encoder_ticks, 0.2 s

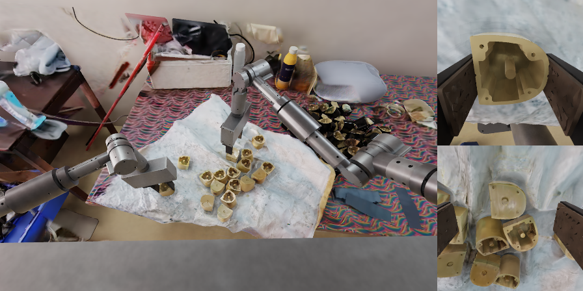R joints 151 -104 -100 -52 23 100 -25, 569 -74 104, 1 0 -100, 88 -47 0, 78. L joints 68 92 -50 -97 -32 82 -66, 415 184 41, 3 -22 -98, 11 -97 22, 45. Torso joints 243. Base. Camera 87 -3 758, 59 -1 -81, -2 -100 0
3766,859,910,1462,2310,3181,1765,78,2822,3097,1480,946,1689,2983,1296,45,243,0,0,2048

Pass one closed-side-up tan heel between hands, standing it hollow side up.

3766,859,909,1462,2310,3181,1765,75,2822,3097,1480,946,1689,2983,1296,4,243,0,0,2048
